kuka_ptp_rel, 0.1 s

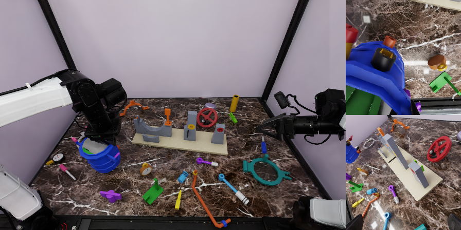R joints -13 66 53 -54 -59 -39, 263 -329 214, 45 76 -46, 68 -63 -38, 95. L joints -43 89 86 -81 -1 -45, 213 206 180, 7 -5 -100, 3 -100 6, 13. Camera -173 -25 634, 76 3 -65, 2 -100 -2

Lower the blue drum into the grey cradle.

L: PTP_REL {A1 -0.59, A2 -0.72, A3 0.71, A4 1.96, A5 -1.89, A6 0.73}
L: GRIP(0.0)
